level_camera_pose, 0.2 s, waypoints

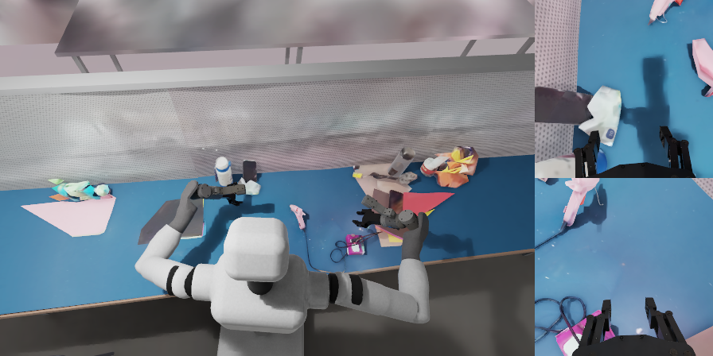R 427 1235 551, -54 75 39, 52 -7 85, 41. L -118 1227 666, 57 73 36, 12 36 -92, 72. Camera 1388, 1 85 52, 100 -1 0
R607809388446575539552493585041 L470807416557573536512536408072

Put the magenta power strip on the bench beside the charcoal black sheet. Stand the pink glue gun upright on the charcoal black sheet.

R610811385445577532543493590040 L481807417557577529496538408072
